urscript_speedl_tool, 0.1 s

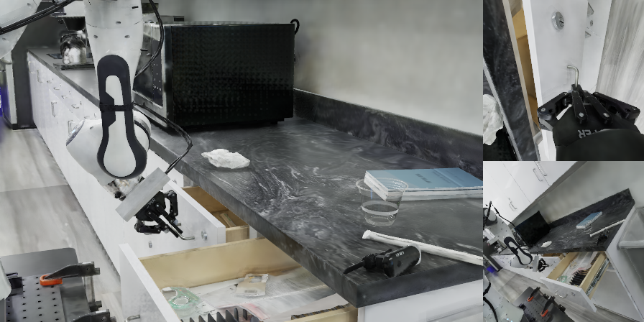R -159 524 1368, 59 76 26, -70 65 -30, 8. Camera 399, 0 25 97, 100 0 0

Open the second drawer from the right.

speedl(in_tool([-0.003, 0.123, -0.104, 0.00, 0.00, 0.00]), a=5)
rq_move(255)
